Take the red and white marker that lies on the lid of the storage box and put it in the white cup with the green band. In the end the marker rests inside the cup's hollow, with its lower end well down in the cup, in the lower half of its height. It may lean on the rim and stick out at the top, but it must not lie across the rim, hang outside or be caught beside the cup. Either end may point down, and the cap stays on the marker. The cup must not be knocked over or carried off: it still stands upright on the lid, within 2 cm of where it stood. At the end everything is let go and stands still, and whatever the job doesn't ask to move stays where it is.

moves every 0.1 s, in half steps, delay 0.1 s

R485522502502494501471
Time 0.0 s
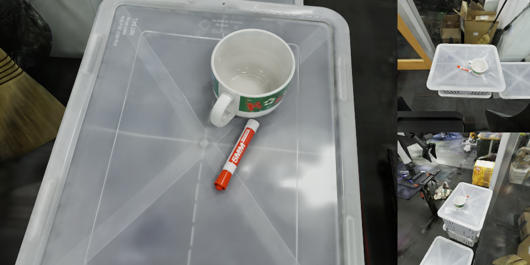C563 R587535303426566510513501599075

R467544505504490499471
R454568510507486498482
R447594510506482493500
R453594512507482491506
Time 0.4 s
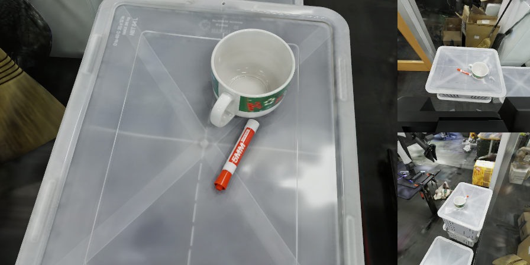C563 R583539303424564508510499600040

R451588511507480496500
R447580510508478500500
R443584511508478500500
R444592513507478498500
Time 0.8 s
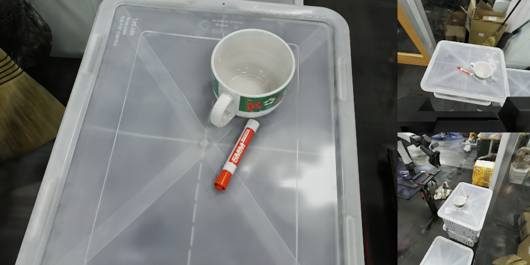C563 R575550305425566505502495600041

R444594513507478498500
R446594514507476498500
R448592514509476498500
R449592512509476498500
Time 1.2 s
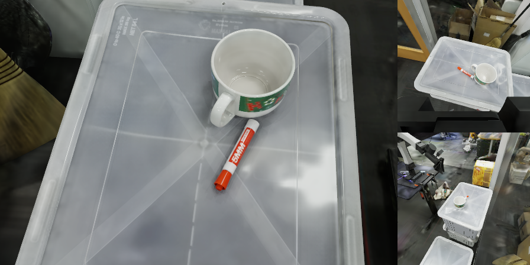C563 R566563307426567500492492599041

R449592512509476498500
R449588512508476500500
R444584513508476502500
R439574516507478504500
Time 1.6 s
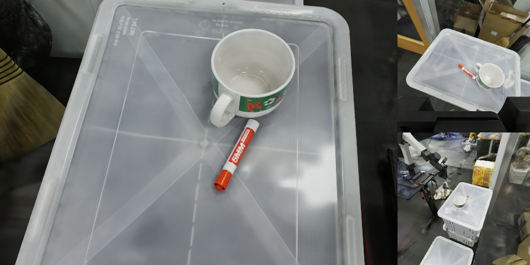C563 R559578309428569495482489598041

R434568514509478505500
R434568512509476505500
R438574511507476504500
R443580511508476502500
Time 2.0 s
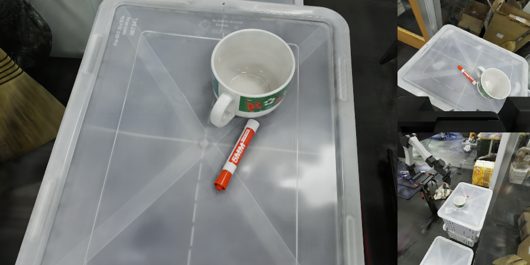C563 R549588311428569490472485595041

R447584510506478500500
R448582508506478500500
R451576503506478500500
R458570501506480500500
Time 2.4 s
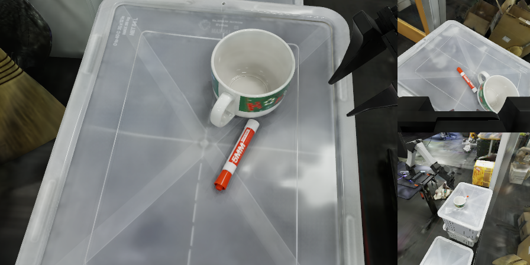C563 R541598312429569486464482592041

R467562499505484497500
R476554497505486497500
R488542497503490497500
R496542493501490496500
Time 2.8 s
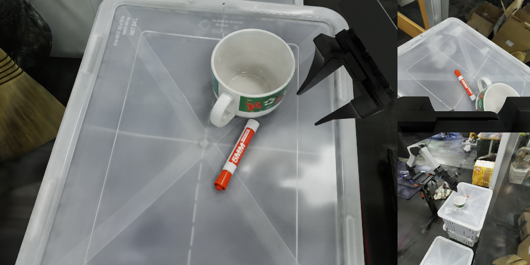C563 R533605313429569483458478588041

R496542491500492494500
R495544490500492494500
R497546489500492494500
R501546488500492492500
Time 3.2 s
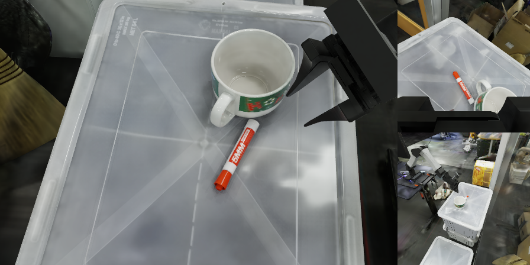C563 R530607313429568483457476587041

R504548487500492492500
R502548484500492492500
R508544486498492491500
R512540489498494491500
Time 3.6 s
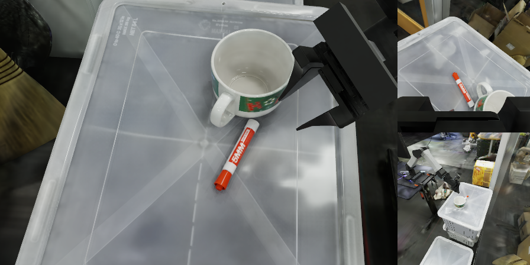C563 R528609313429568482455475586041

R515536490496494491500
R515536490498496491500
R515536490498496491500
R515536492498496491500
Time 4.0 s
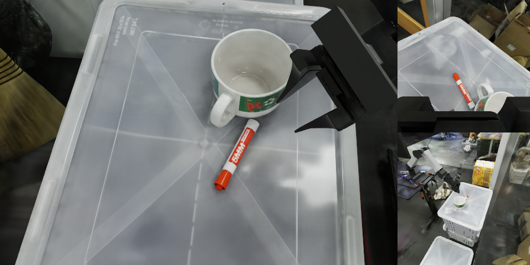C563 R527610312429568482454475585041

R515532492498496491500
R512522493498498493500
R507508496
hold
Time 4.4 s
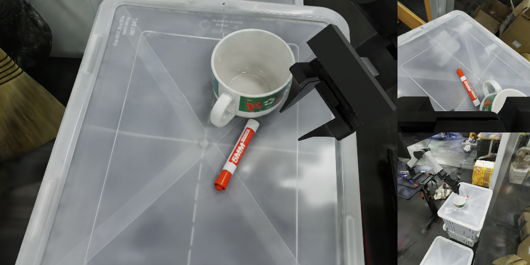C563 R529614312432570480452477585041

hold
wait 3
R482510491
R464522481
R444538469
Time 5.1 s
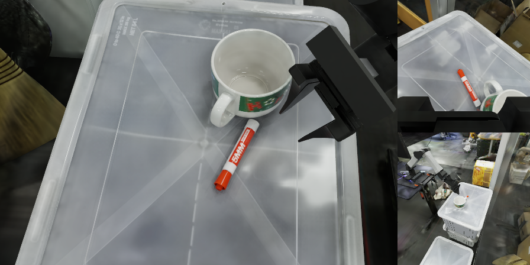C563 R528614311432570480452477585041

R440552464
R462552473500504494500
R466552480500506492500
R468548487500508494500
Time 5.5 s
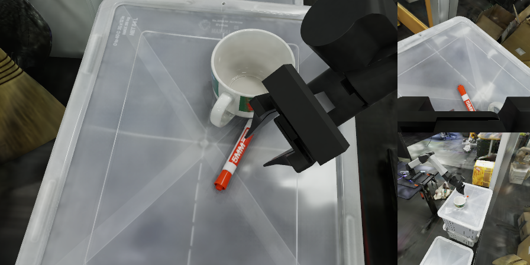C563 R518620304431569477449477583041

R462542489501510496500
R471542494502510494500
R481542494500508494500
R487538494500506494500
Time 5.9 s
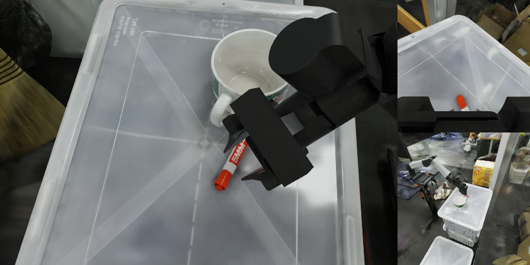C563 R511624302430568478450476583041

R494536498500506494500
R497530503500508494500
R497528503500508494500
R497526503502506494500
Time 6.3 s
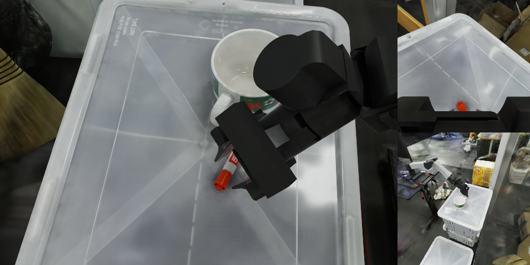C563 R508628300431569478450477584041

R495526503502506494500
R498530501502506494500
R501528502502506494500
R507526504500506494500
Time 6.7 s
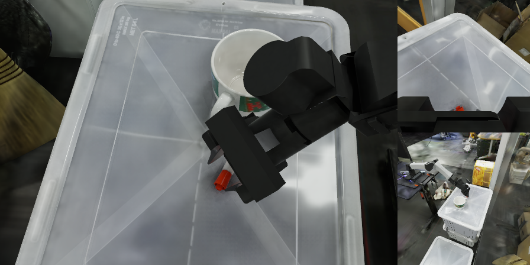C563 R506629299431569478451477584041

R509520505500506494500
R507516506501506496500
R504514507
R504512507
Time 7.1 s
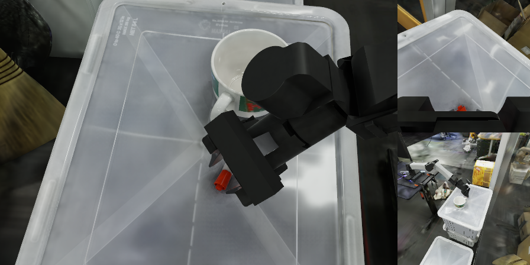C563 R506631299432570478451477584041

R503512505
R503510505
R501506502
hold
